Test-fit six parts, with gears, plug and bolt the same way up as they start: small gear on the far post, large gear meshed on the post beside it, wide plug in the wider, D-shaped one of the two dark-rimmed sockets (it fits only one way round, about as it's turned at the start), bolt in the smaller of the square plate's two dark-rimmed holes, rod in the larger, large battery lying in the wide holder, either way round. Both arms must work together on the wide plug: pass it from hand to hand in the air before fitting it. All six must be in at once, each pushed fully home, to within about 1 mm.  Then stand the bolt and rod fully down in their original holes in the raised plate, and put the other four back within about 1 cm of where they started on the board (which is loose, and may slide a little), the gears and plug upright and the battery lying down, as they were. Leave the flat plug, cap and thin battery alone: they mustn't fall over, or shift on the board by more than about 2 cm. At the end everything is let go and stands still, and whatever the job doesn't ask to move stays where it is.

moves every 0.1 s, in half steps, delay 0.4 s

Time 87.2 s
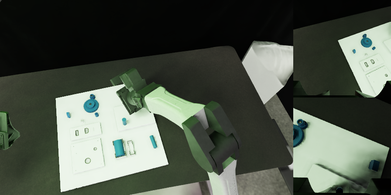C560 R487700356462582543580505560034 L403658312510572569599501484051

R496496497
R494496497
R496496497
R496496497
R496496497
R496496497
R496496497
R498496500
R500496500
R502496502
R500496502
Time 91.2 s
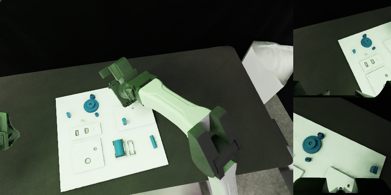C560 R479683350460582540575504566009 L403658312510572569599501484051

R458512428489480484491
R458526428487480481491
R460534428485480479491
R464540427485480479491
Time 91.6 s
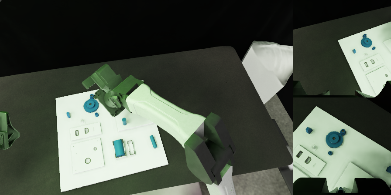C560 R471679340459585534568504573009 L403658312510572569599501484051

R464538427485482479491
R471536436489484482491
R474542443489486484491
R479550447489486484491
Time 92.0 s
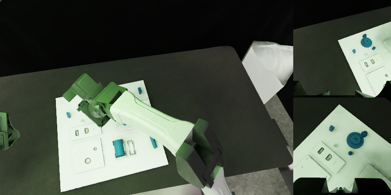C560 R461678329459587526559504580009 L403658312510572569599501484051

R490546466490492486491
R496550477492494488491
R499550484494496491491
R501552492495498493491
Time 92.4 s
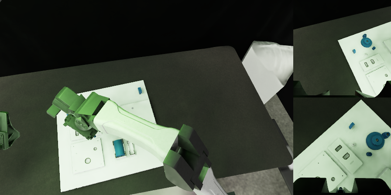C560 R453681318462590519551504586009 L403658312510572569599501484051

R501560492495498493491
R503556492495498493491
R501554494495498493491
R499552496
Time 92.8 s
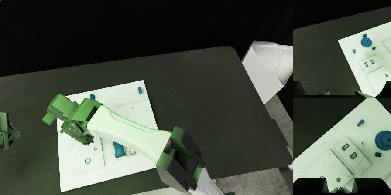C560 R452684315464592517549503587009 L403658312510572569599501484051

R499552496
R503556494497498495491
R503556494497498495491
R503550494497498495491
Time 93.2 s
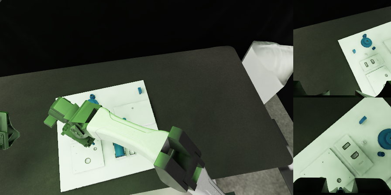C560 R452687315464592516549503587009 L403658312510572569599501484051

R498540498
R498538498
R501538496
R503538494497498495491
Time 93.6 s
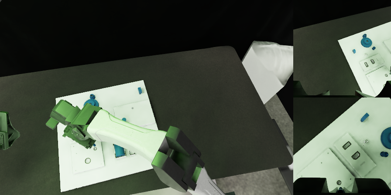C560 R452691315465592516549503587009 L403658312510572569599501484051

R505536495497498493491
R505534495497498493491
R505530495497498493491
R505522495
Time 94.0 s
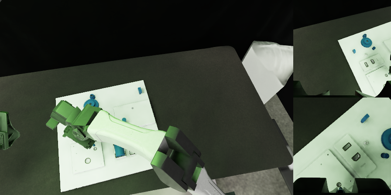C560 R452692315464592516549503587009 L403658312510572569599501484051

R503510496
hold
R498494502
R498494502
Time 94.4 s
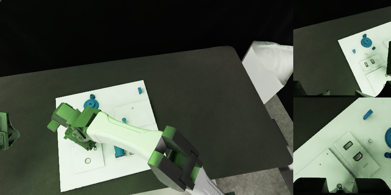C560 R452696315466593515548503587009 L403658312510572569599501484051

R498494502
R498496502
R498496502
R498496502
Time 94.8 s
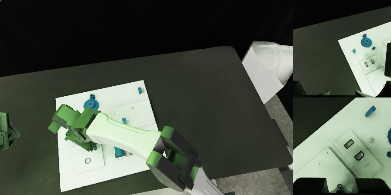C560 R452697314467593515548503588009 L403658312510572569599501484051

R498496502
R498496502
R498496502
R498494502
R498496502
R498496502
R500496502
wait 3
R500502500
R500504498498500500491
R501508496
R501512496496500497491
R501514496
R501518494
R503518492
R505516495
R505516495
R505516493
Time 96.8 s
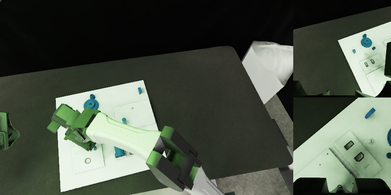C560 R452697315466593515548503588009 L403658312510572569599501484051

R505516495
R505516495
R505516495
R505514495
R505512497
R503508496
R503506496
R504506499
R504506499
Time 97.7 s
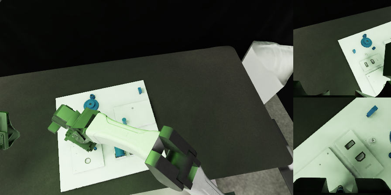C560 R452698314467593514548504588009 L403658312510572569599501484051

R504506499
R507504497
R507502497
R507500497
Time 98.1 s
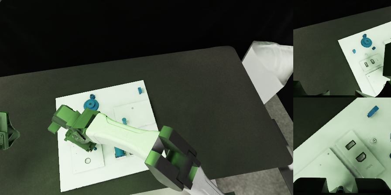C560 R452698314466593514548504588009 L403658312510572569599501484051

R507500497
R505500497
R505500497
R505500497
R505500497
R505500497
R505500497
R505500497
R504502499500500502491
R502504500503500505491
R502506500506502511491
R502506500507502516491
R502506500509500520491
R502506500509500520491
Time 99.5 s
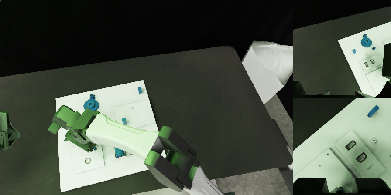C560 R452699314466593514548504588009 L403658312510572569599501484051

R500502502510500522491
R497496504512500522491
R497496504510500522491
R497498504511500520491
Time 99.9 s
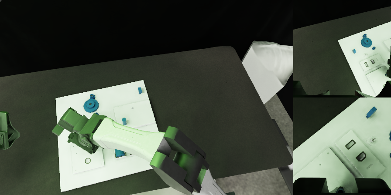C560 R453700314458589518547504588009 L403658312510572569599501484051

R497498504508500514491
R497498504505500509491
R497498504
R497498504
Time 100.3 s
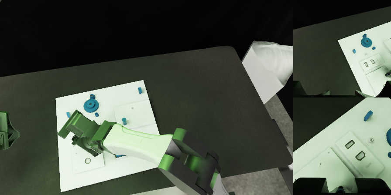C560 R453700313450584523547504588009 L403658312510572569599501484051

R497500504
R497498504
R497498504
R497498504
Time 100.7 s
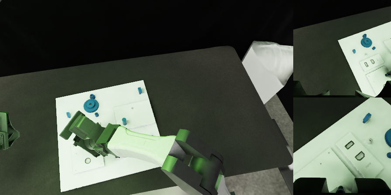C560 R453700313447581524547504588009 L403658312510572569599501484051

R497482504503500507491
R495464503505500509491
R495454503506500511522
R495444503506500513522
R495434503507500516520
R484420509511500520500
R473414515512500524500
R471416517512500524500
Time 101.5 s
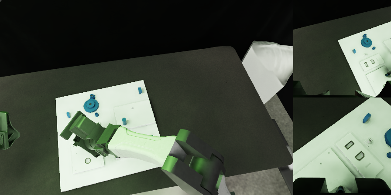C560 R455700312448582524547504588031 L403658312510572569599501484051

R471408517514500527500
R471398515515500529500
R479388525517504531500
R488384532517506531500
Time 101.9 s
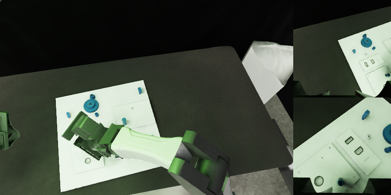C560 R456697312448582524547504588031 L403658312510572569599501484051

R509400552514512527506
R529420568510518522506
R527440566509518518500
R536454569508520514500
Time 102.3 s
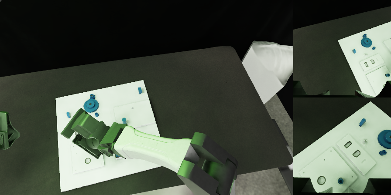C560 R456689312443578526547504588031 L403658312510572569599501484051

R537458567508520514500
R544458573508520514500
R549454580508522514500
R552452584510524512500
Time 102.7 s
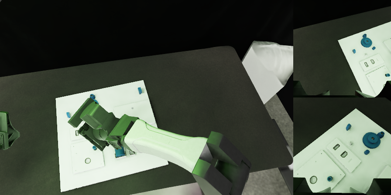C560 R462685319444576531553504585037 L403658312510572569599501484051

R540452574510520512500
R533458565510518512500
R532466562510516510500
R521476554508512510500
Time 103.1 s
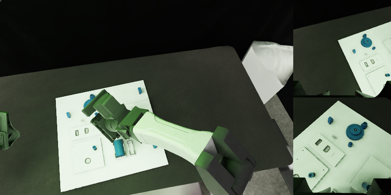C560 R473688328450579536563505577037 L403658312510572569599501484051

R510486545507508507500
R498498532505504505500
R489510527504502503500
R488506524505502505500
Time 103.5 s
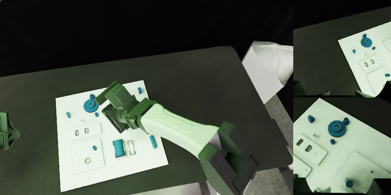C560 R479688334454580539569505572037 L403658312510572569599501484051

R487504526505502505500
R485496528507502507500
R483496529507502507500
R483494529509502508500
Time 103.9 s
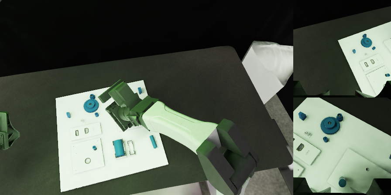C560 R481692336457582538571505571037 L403658312510572569599501484051

R482490531509502508500
R480486531510502510500
R480488531508502510500
R480486533510502510500
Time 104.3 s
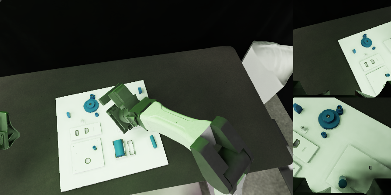C560 R482696335460584535571504570037 L403658312510572569599501484051

R480486533510502510500
R478484533510502510500
R478478535510502512500
R478476535512502512500
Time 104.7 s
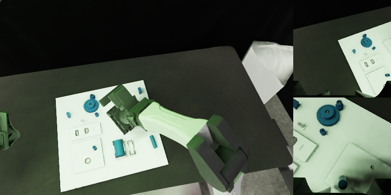C560 R482698335461585534571504570037 L403658312510572569599501484051

R478472535512502512500
R478472535512502512500
R478472535512502512500
R478472535512502512500
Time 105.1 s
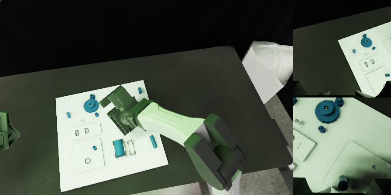C560 R483700334462586533571504570037 L403658312510572569599501484051

R478474531512502512500
R484482522509500508500
R492490511
R497496504
hold
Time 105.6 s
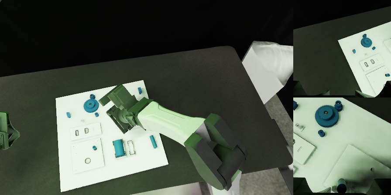C560 R481698337460584536571504570037 L403658312510572569599501484051

R502502498
R503502496
R503502496
R503502496
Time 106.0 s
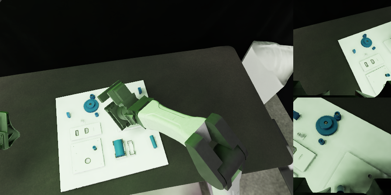C560 R479696339457582538571505570037 L403658312510572569599501484051

R503502496
R503502496
R503502496
R503502496
R503502496
R503502496
R503502496
R502502498
hold
R502502498500500500462
R500502498500500500462
R500500500500500500476
R500500500500500500487
R500500500500500500487
R500500500500500500487
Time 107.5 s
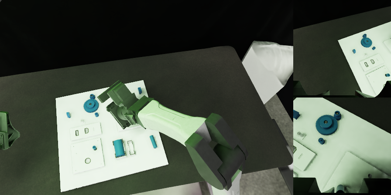C560 R480696339457582538571505570018 L403658312510572569599501484051

hold
R500496500
R498490502
R498484502
R498472502
R497462504
R498452502
R500444500
R497436495
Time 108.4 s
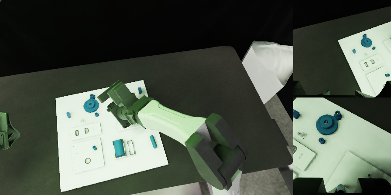C560 R480696339458582538571505570013 L403658312510572569599501484051

R494430491502498502490
R475430471502492500490
R459432454500486500490
R444446435498480498490
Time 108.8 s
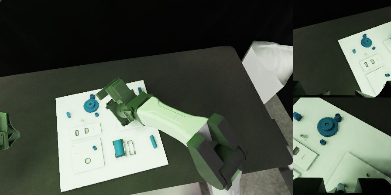C560 R480692339459584536571505570013 L403658312510572569599501484051

R436460424497478495490
R440476424497478493490
R446490427495480491490
R447504430492482488490
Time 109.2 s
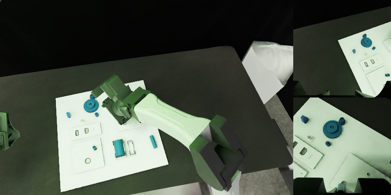C560 R476686336459584534569504573013 L403658312510572569599501484051

R447510432492482486490
R446508429492480486490
R446504427492480488490
R449500430494482489490
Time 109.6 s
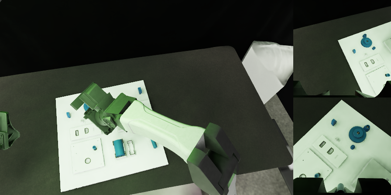C560 R465681324455585528558504581013 L403658312510572569599501484051

R453504433494482489490
R456510437494484489490
R472512452494488491490
R484518467495492493490
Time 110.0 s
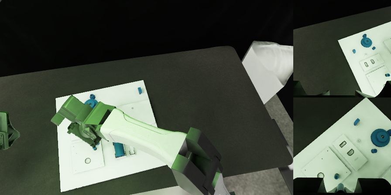C560 R455682314458588519548504587013 L403658312510572569599501484051

R490522474495494493490
R491524484
R492528490
R492528490
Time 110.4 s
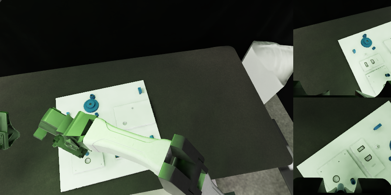C560 R448684304460591514540504591013 L403658312510572569599501484051

R492528490
R492530490
R489528492
R487528492
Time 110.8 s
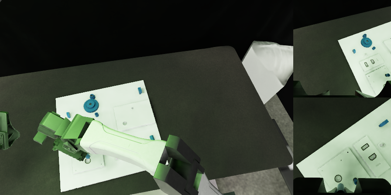C560 R448687304462592513540504591013 L403658312510572569599501484051

R487524494
R487524492
R489522492
R489518492
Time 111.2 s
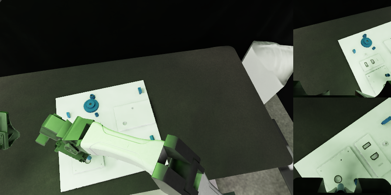C560 R448690304463592512540504591013 L403658312510572569599501484051

R492516490
R492514490
R492514490
R492514490
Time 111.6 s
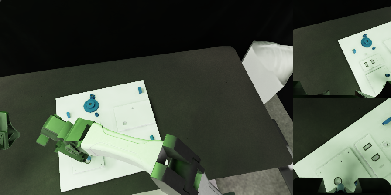C560 R448691304462592513540504591013 L403658312510572569599501484051

R494512491
R495510493
R498506498
hold
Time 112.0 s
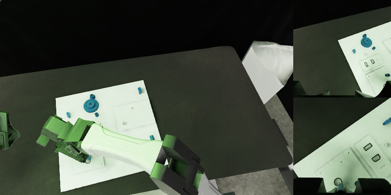C560 R448692304462592513540504592013 L403658312510572569599501484051

hold
hold
hold
hold
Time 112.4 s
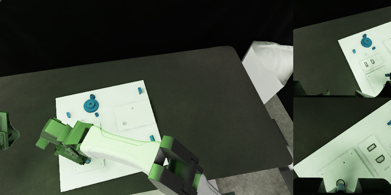C560 R447693303462592512539504592013 L403658312510572569599501484051

R502502500
R502504500
R502508500
R500510500500502498490
R498508500
R498508500500502498490
R498504500
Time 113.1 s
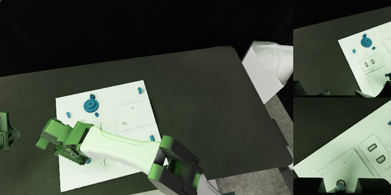C560 R447694302462592512539504592013 L403658312510572569599501484051

R500504500
R500504500
R498504500
R498504500
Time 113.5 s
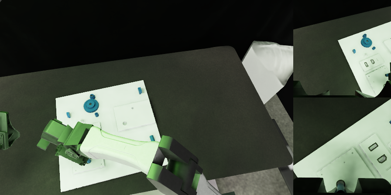C560 R447695302462592511539504592013 L403658312510572569599501484051

R500504500
R500504500
R498504500
R498504500
R498504500
R498504498
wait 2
R500504500
R500504500
R498506502
R498506502
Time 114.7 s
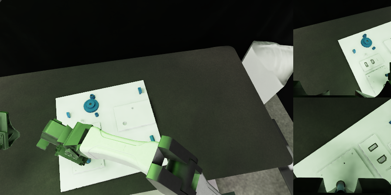C560 R447695303462592512539504592013 L403658312510572569599501484051

R500506502500500500490
hold
R502500502503500507490
R502500502504500511490
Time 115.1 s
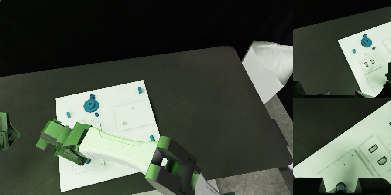C560 R446696303463592512540504592013 L403658312510572569599501484051

R504500501505500515490
R504500501507500518490
R504500501507500519490
R504500501509500520490
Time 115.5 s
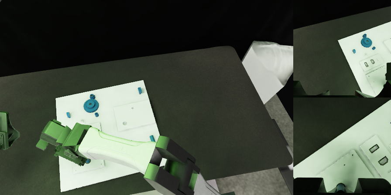C560 R446696303462592513540504592013 L403658312510572569599501484051

R504498501507500519490
R504498501507500518490
R504498501504500513490
R502498500503500509490
